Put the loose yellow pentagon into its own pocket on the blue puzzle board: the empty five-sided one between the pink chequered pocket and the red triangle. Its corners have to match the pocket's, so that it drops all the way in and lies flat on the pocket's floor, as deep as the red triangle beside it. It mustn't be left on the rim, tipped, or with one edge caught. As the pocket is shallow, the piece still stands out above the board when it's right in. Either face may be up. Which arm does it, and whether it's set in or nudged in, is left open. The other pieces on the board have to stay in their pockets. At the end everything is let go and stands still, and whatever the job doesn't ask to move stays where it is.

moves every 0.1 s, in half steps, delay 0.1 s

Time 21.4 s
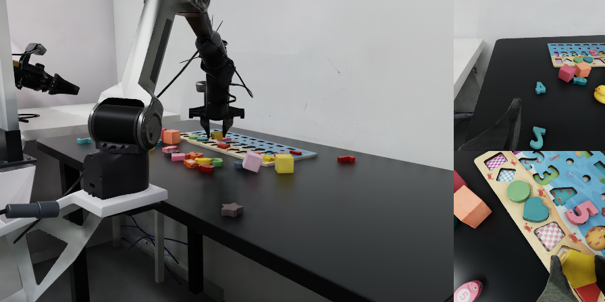C513 R495562543496582557600502503033 L397529551579537549553501415101

R496524504501498501500
R497522506504498501500
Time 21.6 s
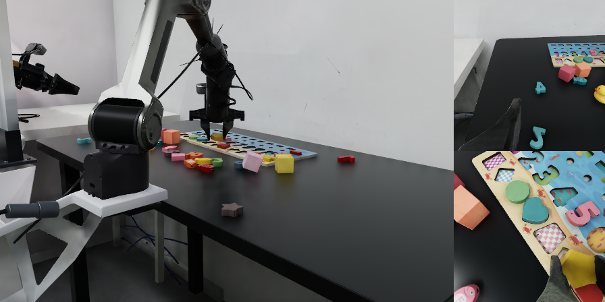C513 R495564544496581558600502503033 L397529551579537549553501415101

R497518506
R499514501
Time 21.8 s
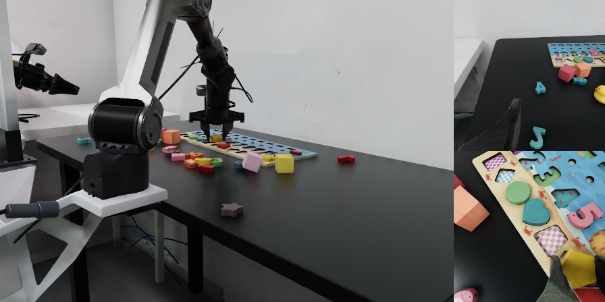C513 R495565545496580560600502504033 L397529551579537549553501415101

R497514495
R497512495
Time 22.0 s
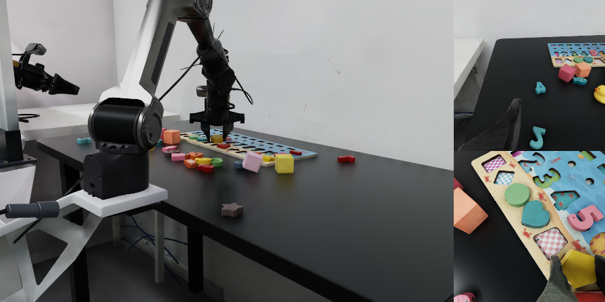C513 R495565546496580560600502504033 L397529551579537549553501415101

R497510495
R497510492
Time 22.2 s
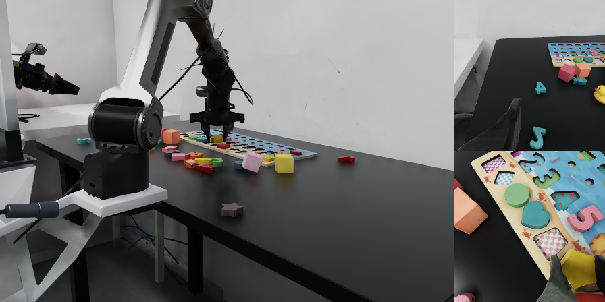C513 R495565546496580560600502504033 L397529551579537549553501415101

R497508495
R497506495
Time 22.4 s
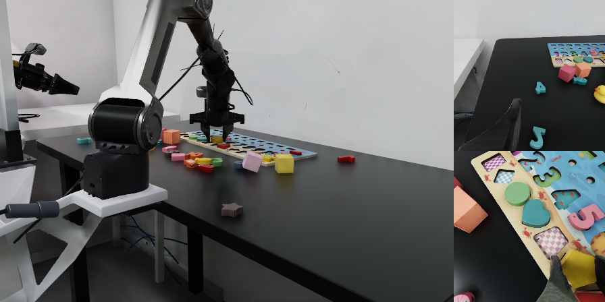C513 R495566546496580560600503504033 L397529551579537549553501415101

R498504496
R499504499
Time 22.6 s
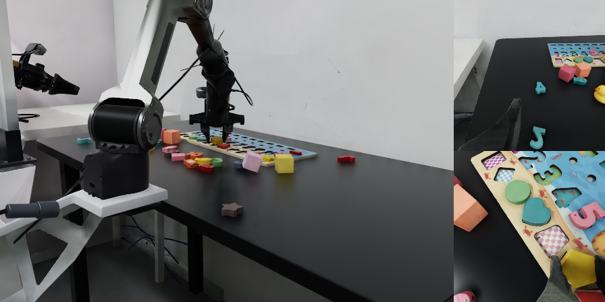C513 R495566545496580560600503504033 L397529551579537549553501415101

hold
hold
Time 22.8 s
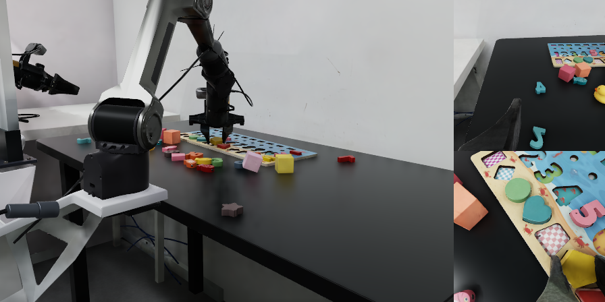C513 R495566545495580559600503504033 L397529551579537549553501415101

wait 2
R500502500
R501506499
R500506497
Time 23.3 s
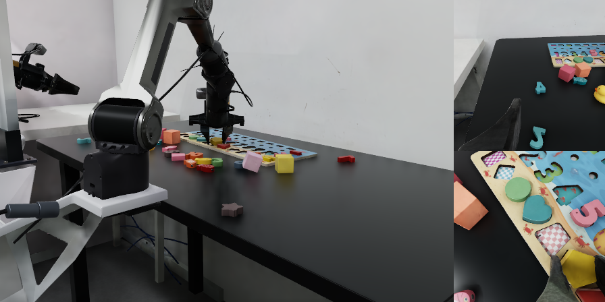C513 R495567545495580559600503504033 L397529551579537549553501415101

R500506494
R500506494
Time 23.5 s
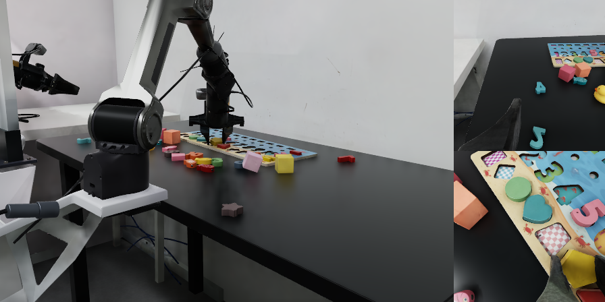C513 R495567545495580560600503504033 L397529551579537549553501415101

R500506497
R501504499
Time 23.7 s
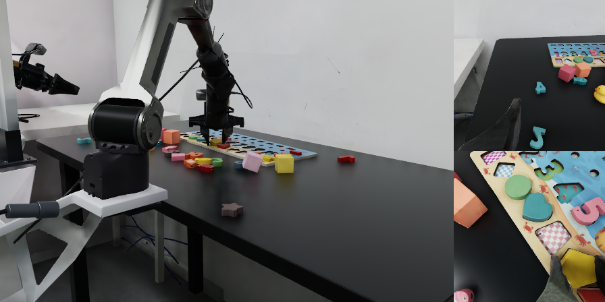C513 R495567545495580560600503504033 L397529551579537549553501415101

hold
hold
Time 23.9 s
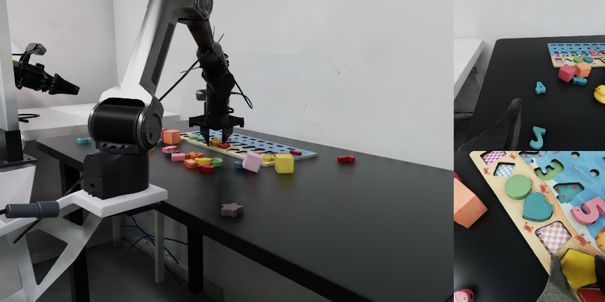C513 R495568545495580560600503504033 L397529551579537549553501415101

hold
hold
R500502500500500500514
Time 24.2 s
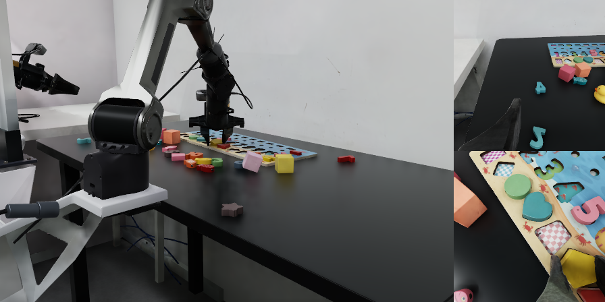C513 R495568545495580560600503504033 L397529551579537549553501415101

R499502499500500500514
R499500499500500500508
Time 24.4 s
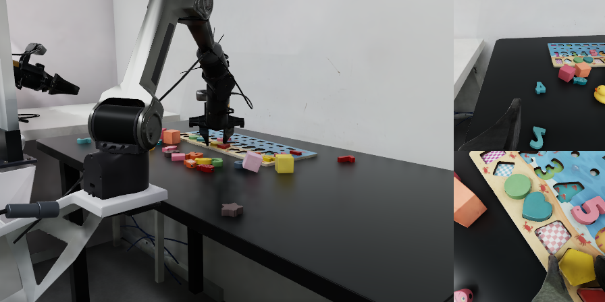C513 R495568545495580560600503504041 L397529551579537549553501415101

R500500500
hold
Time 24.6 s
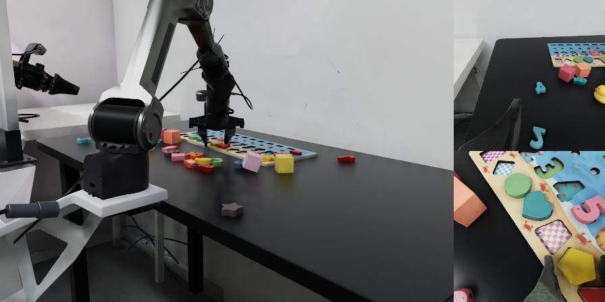C513 R495568544495580560600503504045 L397529551579537549553501415101

hold
R500472494
R501444487
R500426473
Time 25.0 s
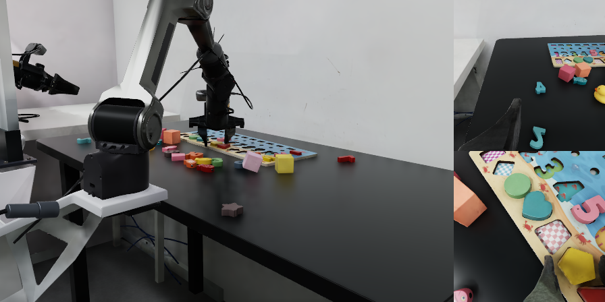C513 R495567544496580559600503504045 L397529551579537549553501415101

R499418462
R499424448
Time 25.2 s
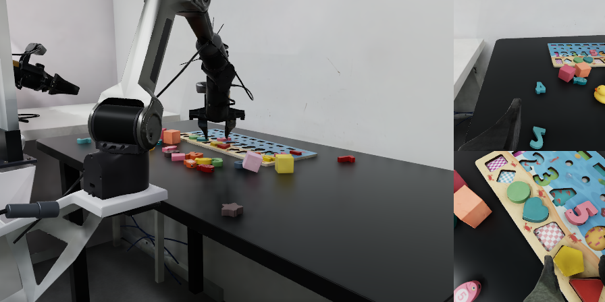C513 R495561542496580560600502503045 L397529551579537549553501415101

R500432441
R498456458
